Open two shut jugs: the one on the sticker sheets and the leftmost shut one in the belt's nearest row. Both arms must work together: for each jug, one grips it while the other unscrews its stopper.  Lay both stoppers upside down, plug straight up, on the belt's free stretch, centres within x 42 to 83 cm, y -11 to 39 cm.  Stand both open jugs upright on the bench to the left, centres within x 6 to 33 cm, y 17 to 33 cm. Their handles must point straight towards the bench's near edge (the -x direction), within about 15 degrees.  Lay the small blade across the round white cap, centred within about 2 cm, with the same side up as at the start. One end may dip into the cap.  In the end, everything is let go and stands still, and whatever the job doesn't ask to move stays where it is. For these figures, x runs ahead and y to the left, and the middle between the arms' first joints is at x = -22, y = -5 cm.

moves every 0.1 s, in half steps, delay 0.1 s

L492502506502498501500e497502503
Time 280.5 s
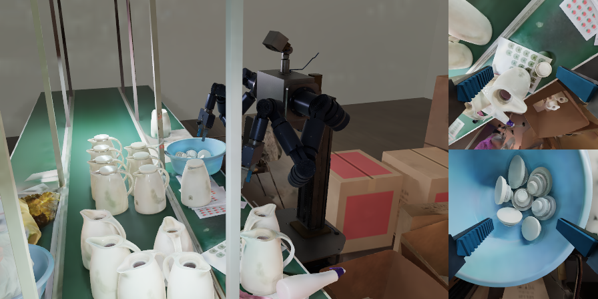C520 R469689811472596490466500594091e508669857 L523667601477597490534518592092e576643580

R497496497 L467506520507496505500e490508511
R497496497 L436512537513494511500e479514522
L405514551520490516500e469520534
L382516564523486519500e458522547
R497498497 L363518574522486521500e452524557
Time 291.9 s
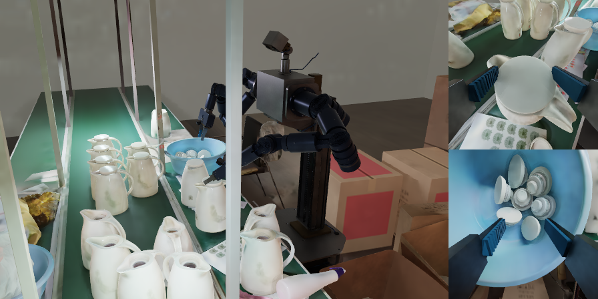C520 R469689811472596490467500594052e507669858 L489672624434562541553500585076e602612561

R501500504502500501495 L499514502e504544506
L501516503
Re492474535 L502512501
Re490468541 L500508500
L500508500e504534506
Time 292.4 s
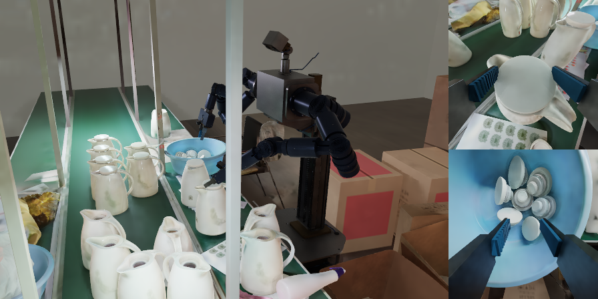C520 R469689811472595490467500594043e506665864 L489675625434562541553500585076e603618562

L500508500e506540508
L501510503
Re493474531 L502508501
Re491472531 L500506500
L500506500
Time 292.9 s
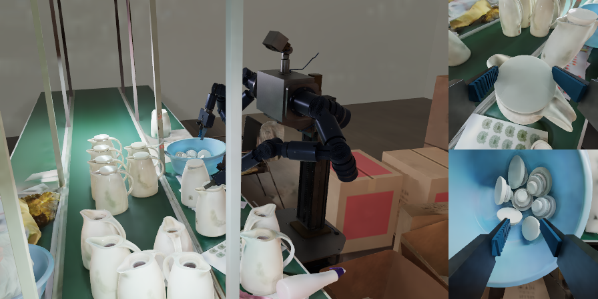C520 R469689811472595491467499594043e505662867 L489677625434562542553500585076e604623563

hold
L499502502e501518504
L500504500e501520504
Re495482520 L502506501
Re495482520 L500506500
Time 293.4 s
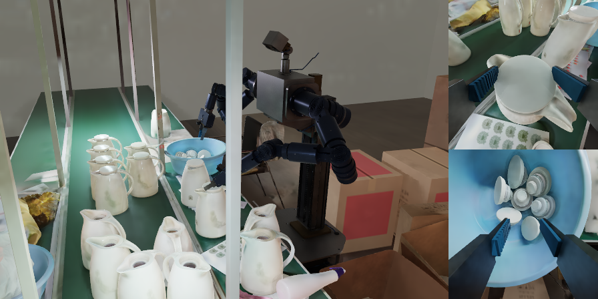C520 R469689811472596491467500594043e504660869 L489679624434562541553500585076e604626564

L499504502
L499504502
L500504500
L500504500
L500504500
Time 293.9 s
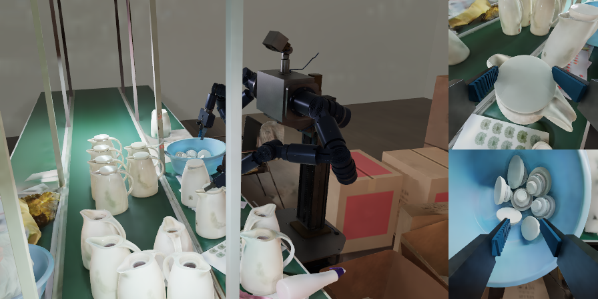C520 R469689811472595491467499594043e504658870 L489680625434562542553500585076e604627564

L500502500501500498517
Re499492510 L500502500501500498517
Re499492508 L500500500500500500511
hold
hold
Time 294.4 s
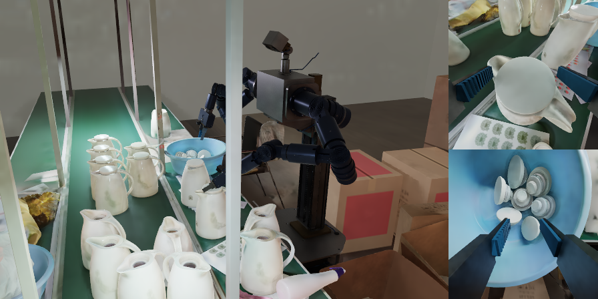C520 R469689811472596491467499594043e503657870 L489680625434562542553500585093e604627564

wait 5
R502500471492498499500e495504490
R507498396478496496500e477512458
R525488311461494490500e454516414
R552468253450488486500e447516381
R584444228447484483500e443504361
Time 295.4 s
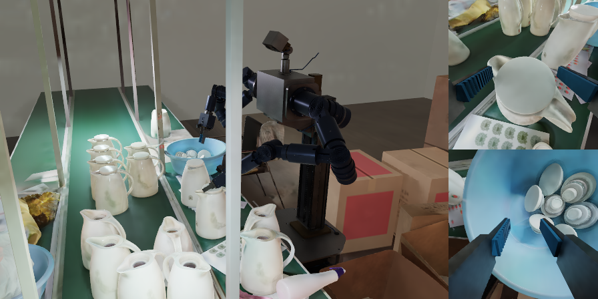C520 R473687782477592469465521591043e497659859 L489680625434562542553500585093e604627564

R614426239450480478500e450488355
R629422281461478480500e462478363
R617434340472482484500e476474389
R577458410485488488500e487482434
R531484466495494496500e494492475
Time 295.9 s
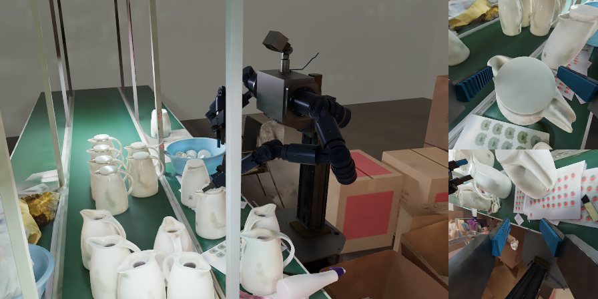C520 R501670726500577436460559570043e487657827 L489680625434562542553500585093e604627564

R506498494
hold
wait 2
R498500493e501500496
R494506470497502501500e502500488
R485512440494504504500e504500476
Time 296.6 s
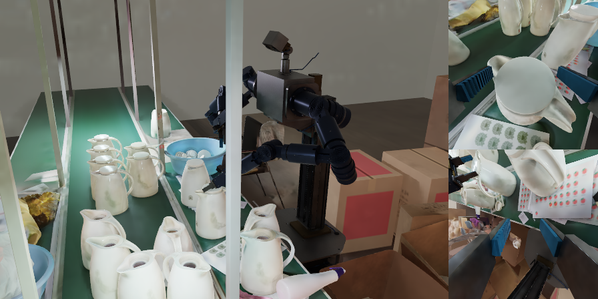C520 R503670722501576435460560569043e486655822 L489680625434562542553500585093e604627564

R479520416491504507500e506500464
R477526396489504513500e510498455
R476532383488502521500e511496445
R479534376488498528500e516496438
R487534370485492535500e522494433
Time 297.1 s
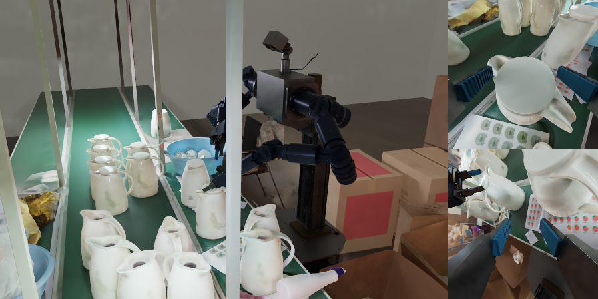C520 R496677695490569428454561565043e489655811 L489680625434562542553500585093e604627564

R499534372485486541500e525492435
R514530378488480547500e528490434
R530526385488472551500e532490435
R548524396489466554500e532490441
R561526411492464552500e532490446
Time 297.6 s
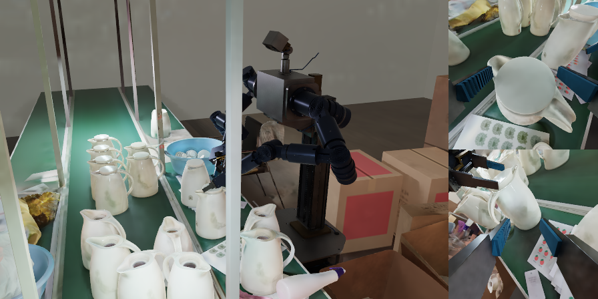C520 R499686662478552417421540546043e496653794 L489680625434562542553500585093e604627564

R566524428493462549500e532490452
R564526444497464544500e529490461
R555524458500470536500e525492466
R542520472501478526500e519494475
R526512486501488515500e511496487
